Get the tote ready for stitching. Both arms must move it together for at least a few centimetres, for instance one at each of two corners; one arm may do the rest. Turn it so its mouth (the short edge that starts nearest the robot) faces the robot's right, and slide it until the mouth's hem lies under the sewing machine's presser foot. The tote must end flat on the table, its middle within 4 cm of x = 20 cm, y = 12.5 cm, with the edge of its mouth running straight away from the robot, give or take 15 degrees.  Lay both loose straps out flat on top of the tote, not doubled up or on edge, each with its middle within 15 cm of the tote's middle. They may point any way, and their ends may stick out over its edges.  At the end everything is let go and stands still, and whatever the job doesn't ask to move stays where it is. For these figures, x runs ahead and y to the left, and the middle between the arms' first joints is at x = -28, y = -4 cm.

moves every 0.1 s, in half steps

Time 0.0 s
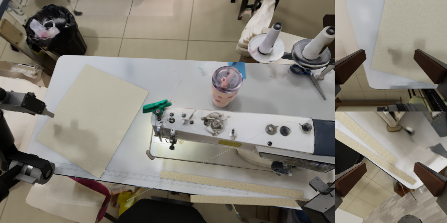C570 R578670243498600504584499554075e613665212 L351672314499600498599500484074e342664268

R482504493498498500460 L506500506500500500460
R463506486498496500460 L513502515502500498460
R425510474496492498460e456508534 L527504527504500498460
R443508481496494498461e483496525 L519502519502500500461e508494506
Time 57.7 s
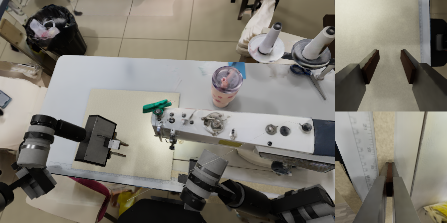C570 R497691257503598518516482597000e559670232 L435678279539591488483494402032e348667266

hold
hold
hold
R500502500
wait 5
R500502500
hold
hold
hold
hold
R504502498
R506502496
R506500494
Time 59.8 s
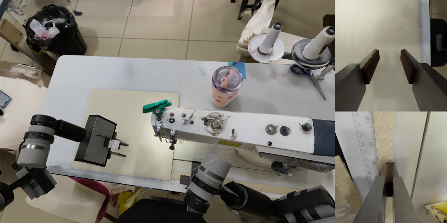C570 R498692256503598518515482597000e560670231 L435678279539591488483494402032e348667266

R504500498
R504500498e497508490
R504500496500498500500e497510490
R502500496
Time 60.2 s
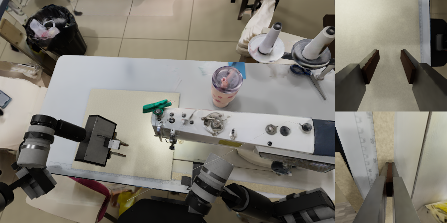C570 R499692256502598518514482597000e560671230 L435678279539591488483494402032e348667266

R504500496
R504500496
R504500498
R504500498500498500500
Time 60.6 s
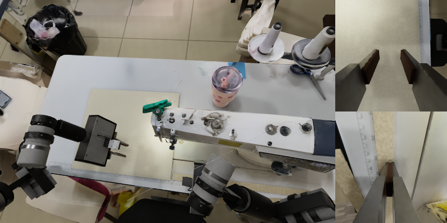C570 R500691255502598518513482597000e561672229 L435678279539591488483494402032e348667266

R504500496
R502500496
hold
hold
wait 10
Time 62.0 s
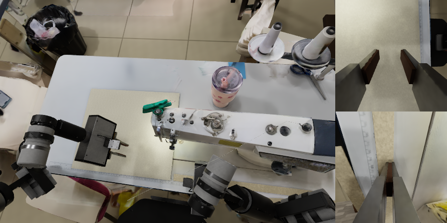C570 R500691255502598518513482598000e561672229 L435678279539591488483494402032e348667266

R498488494
R499476488
R519458477496504502500 L516502491502500498500
R540446466492508502500 L533506484502498496500
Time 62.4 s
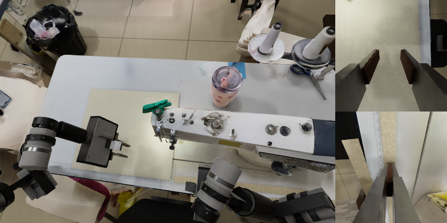C570 R504685250503599515515485598000e560671230 L437678277540591489484495401032e351668265

R560456469490512503500 L562514465500496492500
R576468472488516505500 L589518448501496488500
R575474474488516503500 L599520443501496488500
R569476477488514503500e544494502 L605522441503496488500
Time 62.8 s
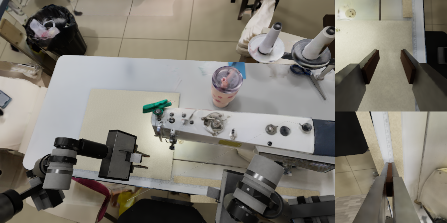C570 R520677243501600505526495596000e564671229 L457682267548587492487498401032e360673257

R555480481490512503500e546488506 L599522447501498486500e561534437
R545484486494510502500 L591520453499498484500e553532435
R530490492496506500500 L574516460499500488500
R516494495498504500500 L558514471500500492500
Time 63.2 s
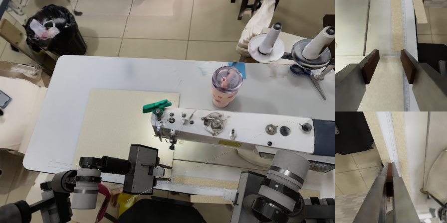C570 R528674241500600500532500595000e570670230 L474685259556582492488499401032e370678247

R506496498e529486512 L539508482500500492500
Re533482514 L521506489e515510475
R504500502 L508504494e513506481
L502500496
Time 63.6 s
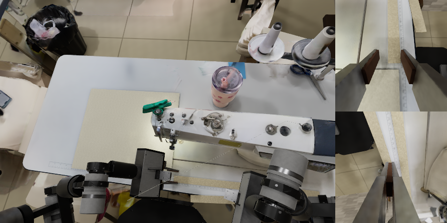C570 R529674240500600500533500594000e575668231 L480687256559580492488500401032e373680243

hold
hold
L508506494500498500500
L519512487
L515516487
